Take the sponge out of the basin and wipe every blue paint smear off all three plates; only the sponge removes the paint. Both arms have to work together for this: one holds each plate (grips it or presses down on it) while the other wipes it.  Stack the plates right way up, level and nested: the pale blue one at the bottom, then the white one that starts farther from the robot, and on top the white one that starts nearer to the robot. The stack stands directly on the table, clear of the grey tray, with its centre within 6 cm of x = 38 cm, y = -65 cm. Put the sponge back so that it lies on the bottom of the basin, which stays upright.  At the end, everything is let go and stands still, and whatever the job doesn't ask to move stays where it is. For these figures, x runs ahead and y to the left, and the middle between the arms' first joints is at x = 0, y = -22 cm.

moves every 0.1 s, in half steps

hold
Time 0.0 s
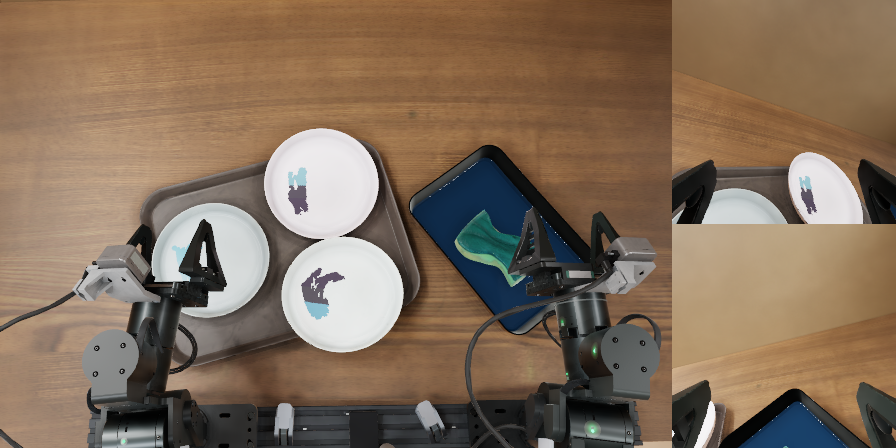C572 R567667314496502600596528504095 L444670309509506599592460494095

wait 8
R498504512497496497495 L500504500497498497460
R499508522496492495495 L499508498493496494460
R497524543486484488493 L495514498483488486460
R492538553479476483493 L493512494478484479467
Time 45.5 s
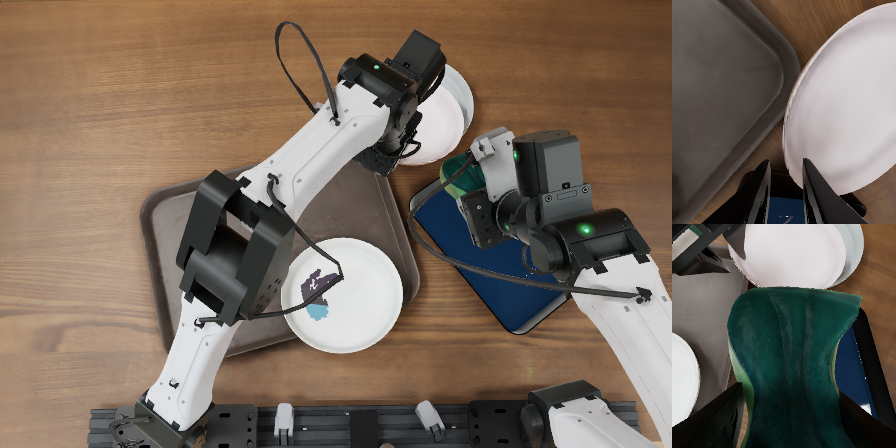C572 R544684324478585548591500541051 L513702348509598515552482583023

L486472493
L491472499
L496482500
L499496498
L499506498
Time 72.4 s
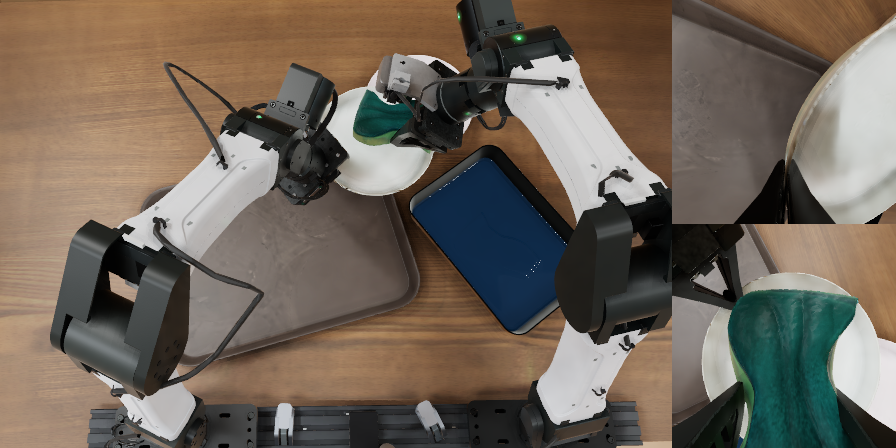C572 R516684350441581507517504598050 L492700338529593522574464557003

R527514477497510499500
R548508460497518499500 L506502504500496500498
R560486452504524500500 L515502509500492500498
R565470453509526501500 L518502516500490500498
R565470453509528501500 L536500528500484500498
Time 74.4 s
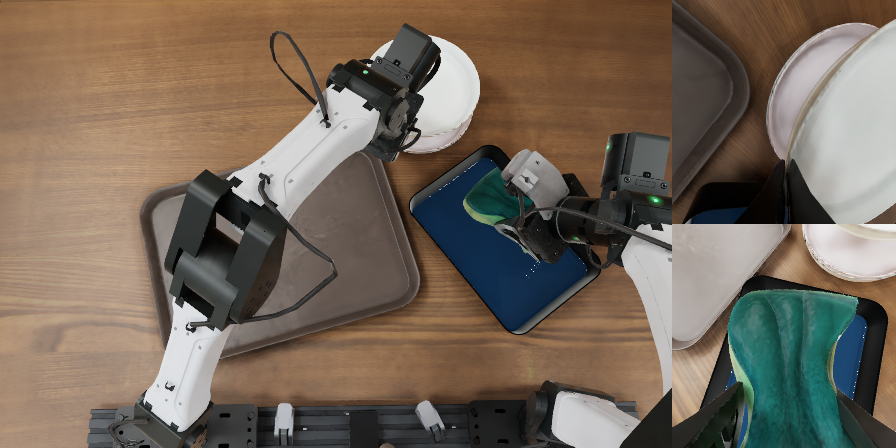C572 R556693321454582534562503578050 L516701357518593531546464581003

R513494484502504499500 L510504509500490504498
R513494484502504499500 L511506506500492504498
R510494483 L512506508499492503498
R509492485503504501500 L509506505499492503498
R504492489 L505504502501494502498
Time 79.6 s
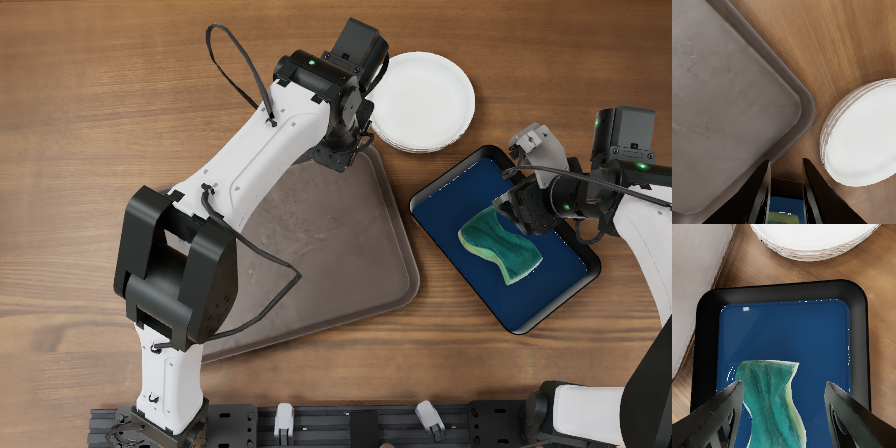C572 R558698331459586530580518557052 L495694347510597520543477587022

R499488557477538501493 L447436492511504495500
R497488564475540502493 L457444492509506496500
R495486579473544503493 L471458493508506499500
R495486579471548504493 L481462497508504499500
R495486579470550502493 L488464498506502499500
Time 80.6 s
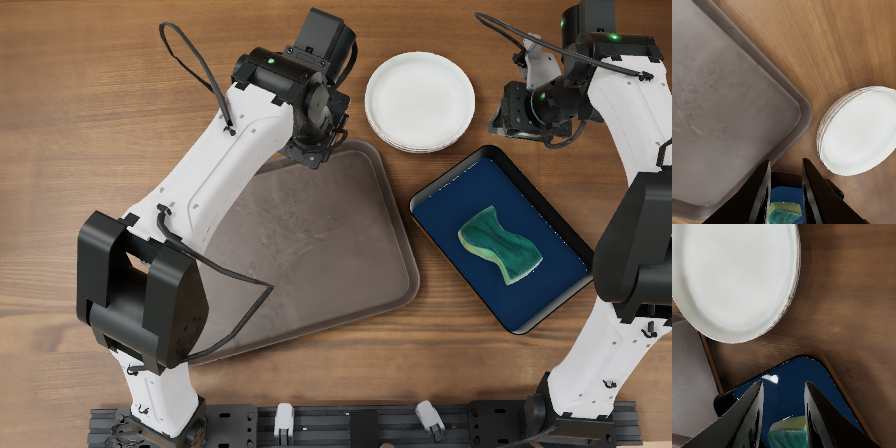C572 R557698357464592513593536499027 L489686346512596524544473585022

R493490555483536501500 L498492501
R494496546485532500500 L500498504
R493498540484528498500 L502498504
R490502543486526497500 L502498504
R490504537488522497500 L502498504
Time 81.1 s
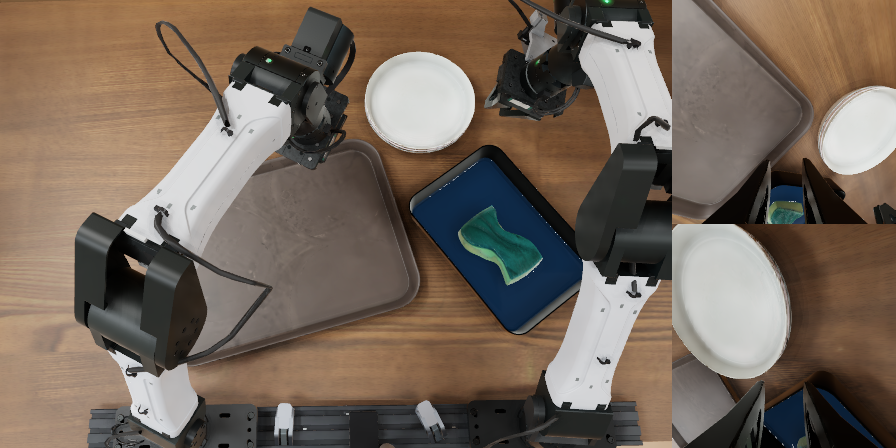C572 R556699366464593509590537478026 L489686346512596524545473585022

R492506523492514497500 L502498504
R495508513498510494500
R495508509500506496500 L502498504
R495512504498504496500
R494518502498502494500
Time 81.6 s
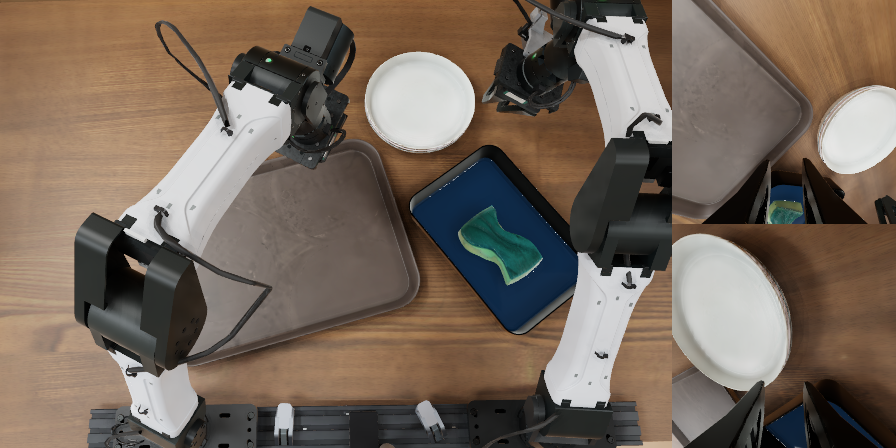C572 R556700369464593510589537473026 L489686346513596524545473585022

R495522498496502495500
R494522496496502495500
R495520493494502496500
R495516493494500496500
R494514496494500496500
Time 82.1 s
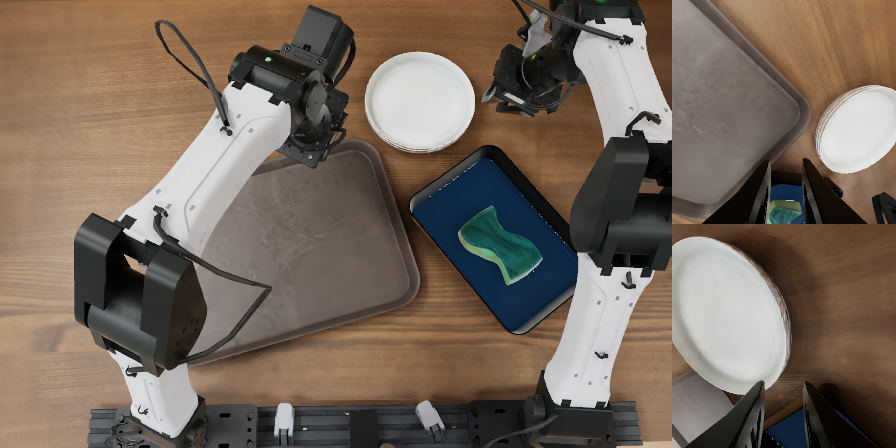C572 R556702369464593510589538473026 L489685346513596524545473585022

R494514496496500495500
R494510496496500495500
R496506495
R497504497
R501504497
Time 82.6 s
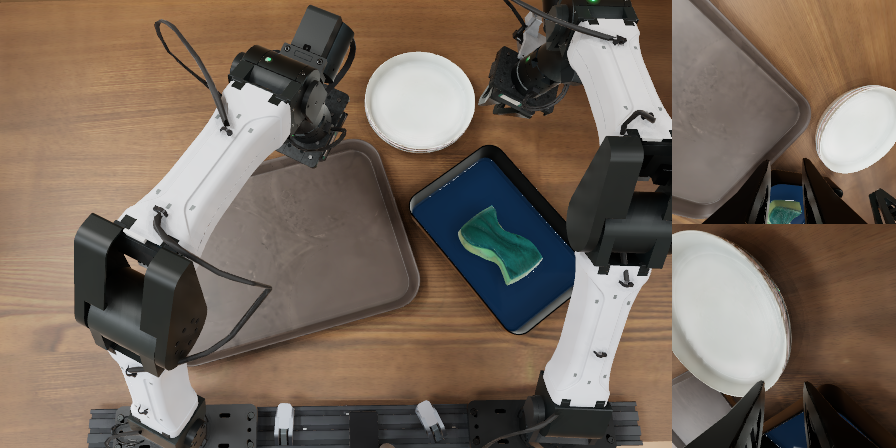C572 R555703369465593509589536473026 L489685346513596524545473585022

hold
hold
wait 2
R495510504
R492522508
R487542510
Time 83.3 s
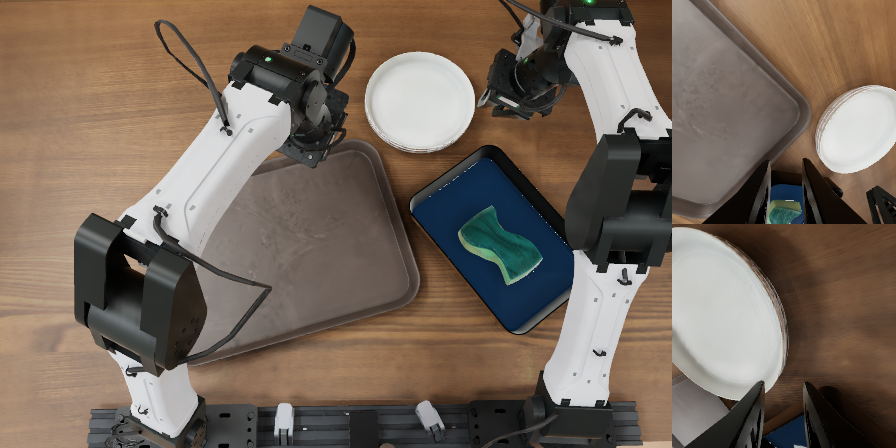C572 R555705369466594508589535472026 L489685346513596524545473585022

R482556514
R481558506
R481556502
R486544502
R488536503
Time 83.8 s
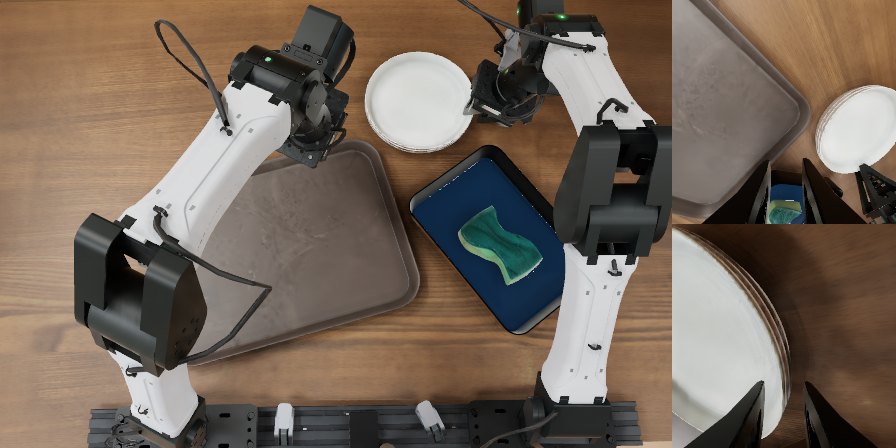C572 R551715371466594508590535473026 L489685346513596524545473585022

R494524501
R497514499
R497508499
R498506501
R498506501500500500495
R500506500500500500495
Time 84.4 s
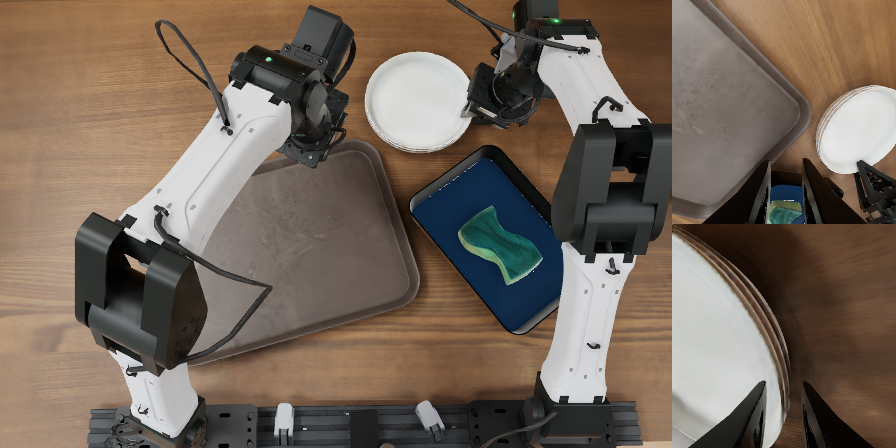C572 R551717371466594508589535472023 L489685346513596524545473585022

R500506500500500500493
R500504500500500500493
R499502498500500500493
R499500498500500500493
R500500500500500500494
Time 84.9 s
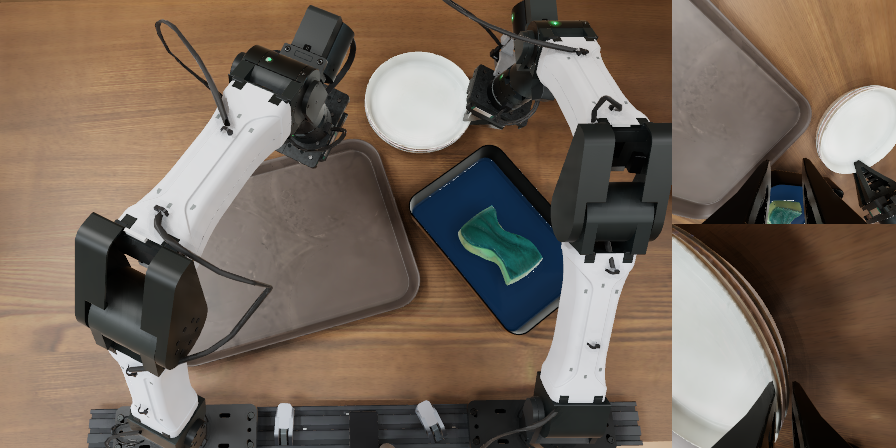C572 R550718371466594508589535472010 L489685346513596524545473585022

hold
hold
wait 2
R501498502500500500495
R501498502502500499495
R501498502502500499495
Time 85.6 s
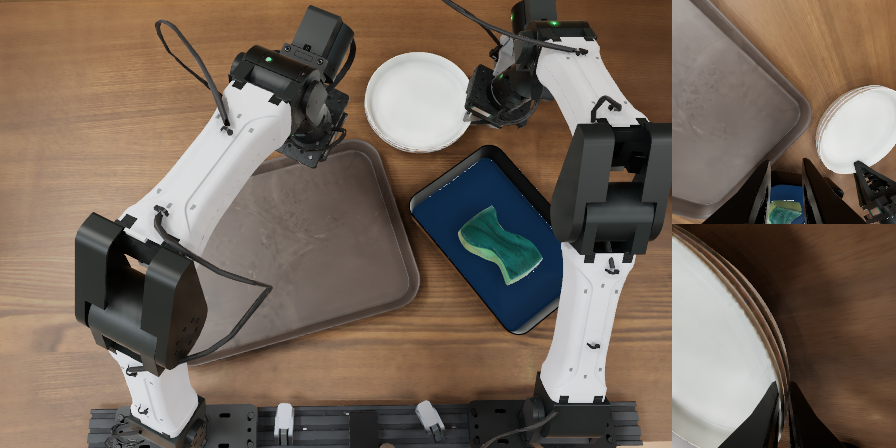C572 R550718371466594508589535472008 L489685346513596524545473585022

R501498502500500500506
hold
R501486502
R501476502
R502454504
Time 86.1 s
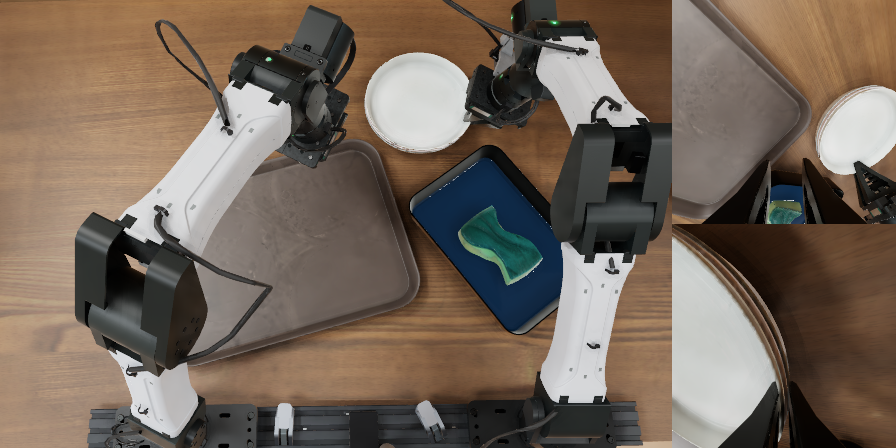C572 R550717370466594507589535472008 L489685346513596524545473585022

R501434506
R501408513506500499500
R501386517511500500500
R497388523514500503500
R494400527518500505500
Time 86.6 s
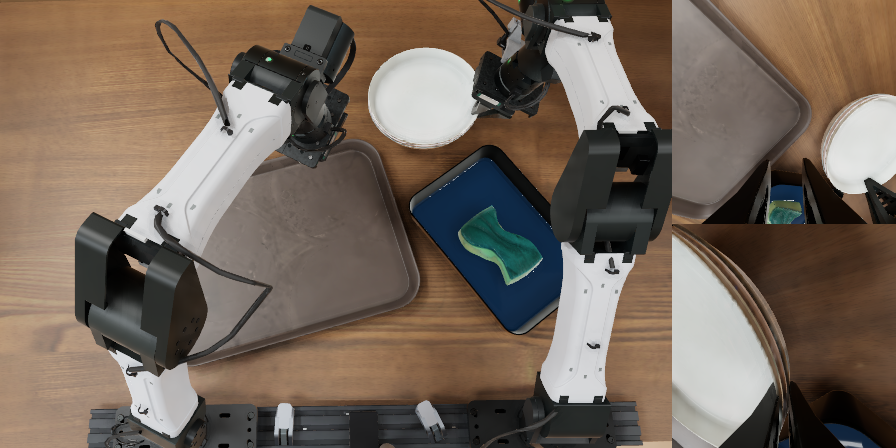C572 R551707369468595502590531470007 L489685346513596524545473585022

R492422523518500505500
R492438517513500505500
R493444514513500505500
R492446517513500505500
R491450515513500505500
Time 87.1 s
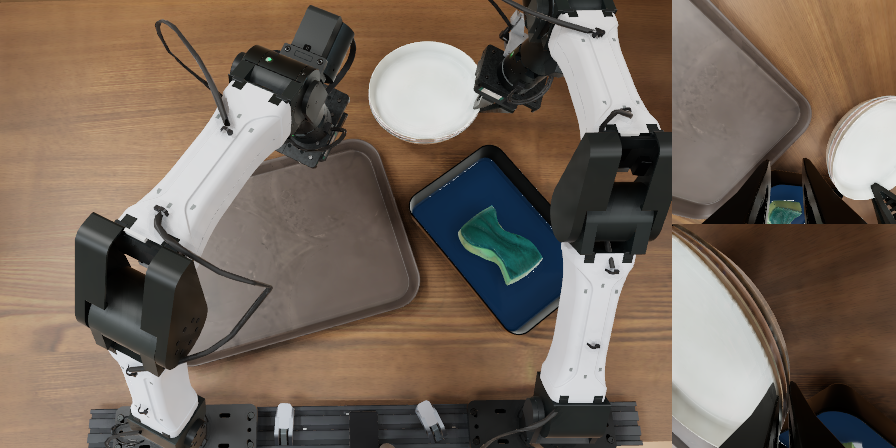C572 R552704369468595503590531470007 L489685346513596524545473585022

R491450515513500505500
R492454512511500506500
R491458510511500506500
R492462506509500505500
R493474503506500504500
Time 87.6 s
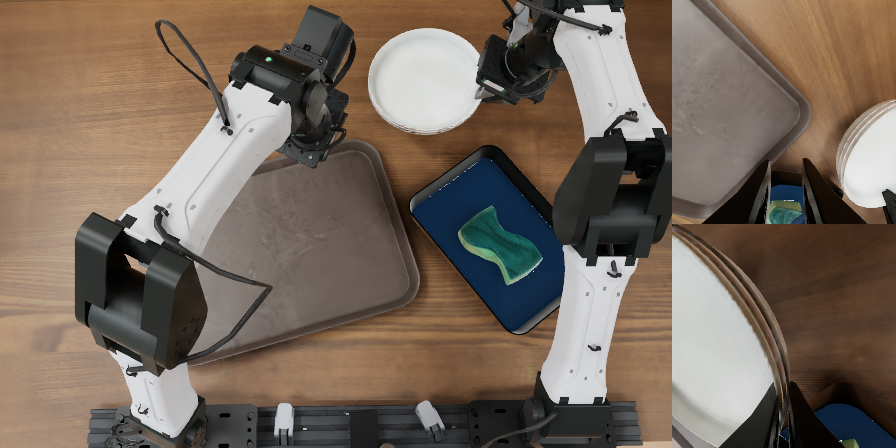C572 R551699371467594508590534472007 L489685346513596524545473585022

R494490502
R497502499
R497506499
R499508498
R499508498
R499506498
R499506498
R499506498
R499506498
R499506498
R499506498
R501506497
R510506493
R520506487498504501500
R545506472498510501500
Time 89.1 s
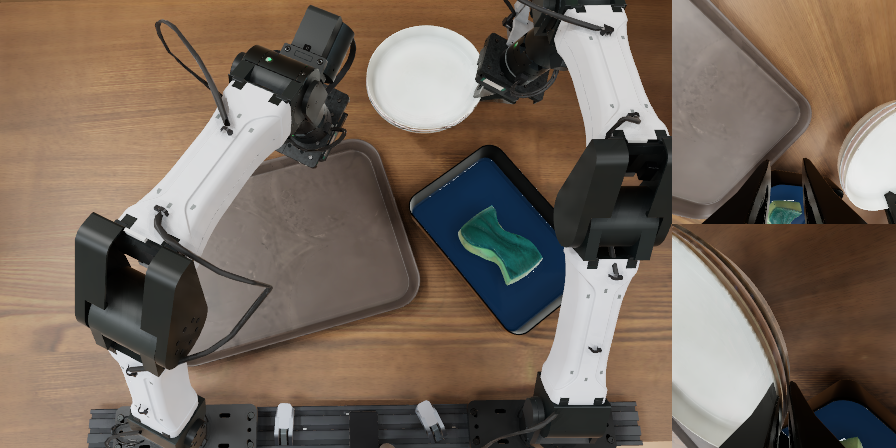C572 R550699370466594508589535472007 L489685346513596524545473585022

R566498461500514500500
R565486470502514499500
R574480470504514500500
R576488465504514500500
R584496453500516500500
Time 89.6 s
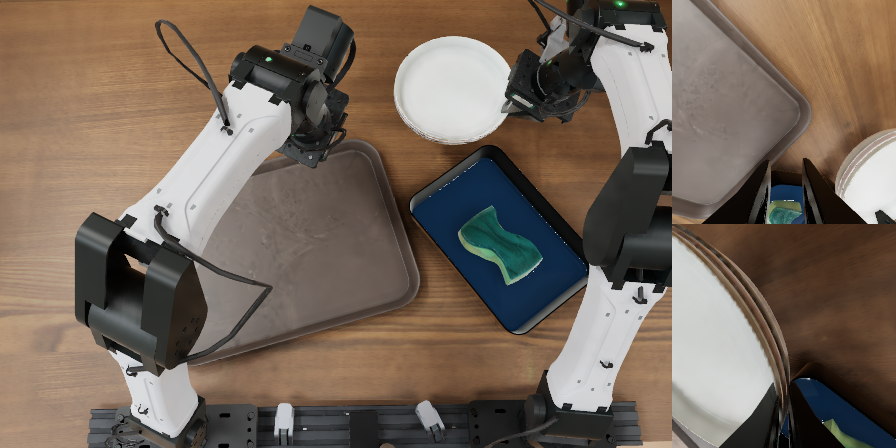C572 R562698363467594511586535463007 L489685346513596524545473585022

R565496468502512499500
R563496469502510499500
R567496463502510499500
R577496452502512499500
R566496465504510498500
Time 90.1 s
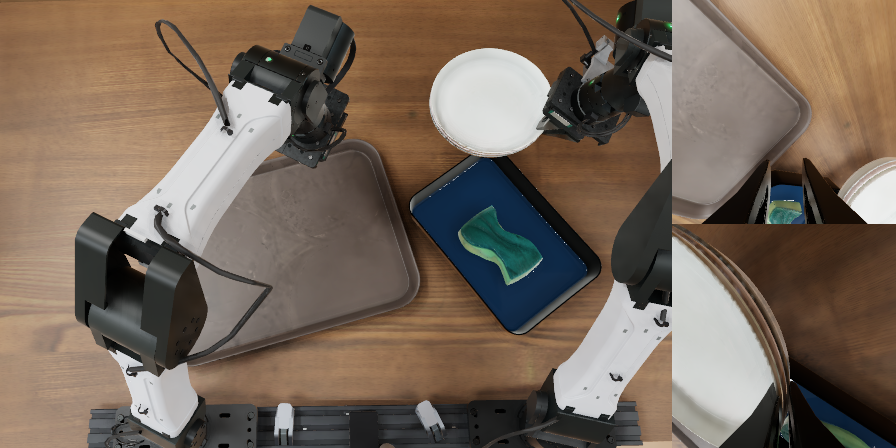C572 R575698356468594513582535454007 L489685346513596524545473585022

R566496465504510498500
R568498462504510498500
R575500452502512499500
R563498464502510499500
R563498464502510499500
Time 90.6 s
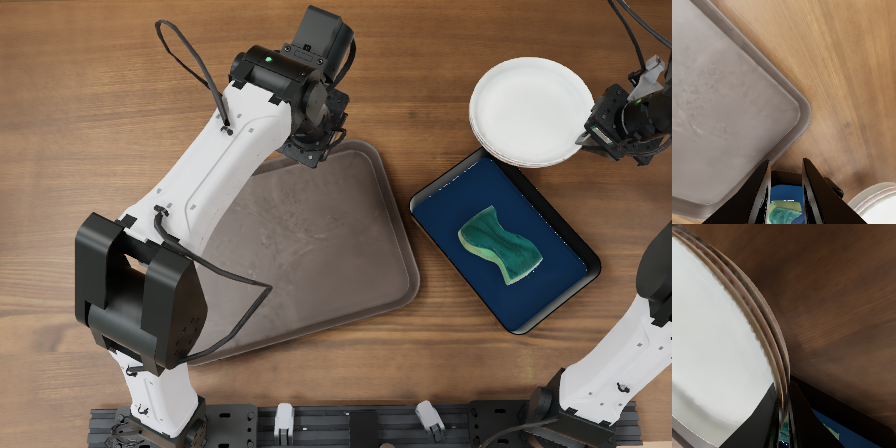C572 R588697350470594517577535446007 L489685346513596524545473585022

R565500459502510499500
R574500449502512499500
R560500461502510499500
R560500461502508499500
R562500458502510499500
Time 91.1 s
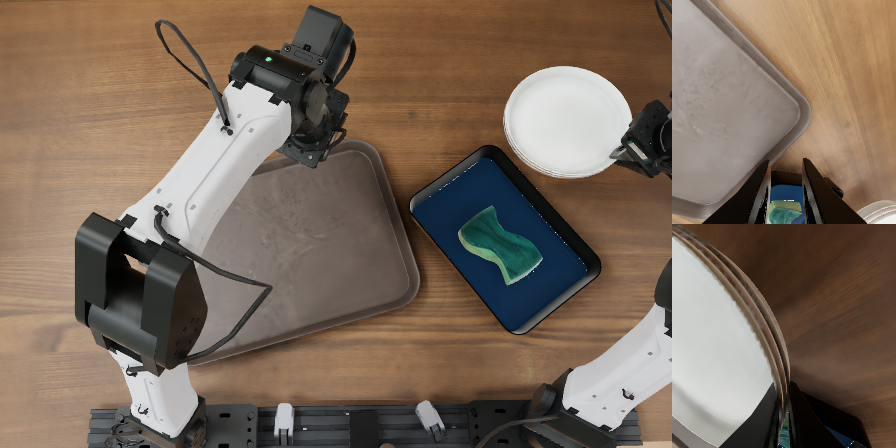C572 R600697343471594520572535440007 L489685346513596524545473585022

R571502448500512500500
R557500456500510500500
R555506457500508500500
R556514452498508501500
R563518444498510501500
